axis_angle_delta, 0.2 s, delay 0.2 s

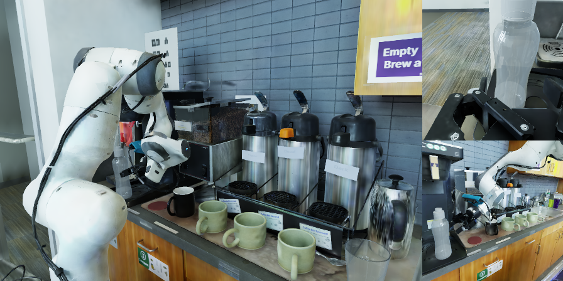R 431 479 136, -17 90 -40, 98 17 -2, 79. Camera -215 -558 498, 74 64 -19, 65 -76 -2

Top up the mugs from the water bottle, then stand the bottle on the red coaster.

position: -0.1 3.5 -2.0; rotation: -0.48 -0.82 -0.32 1.7; gripper: 8.0
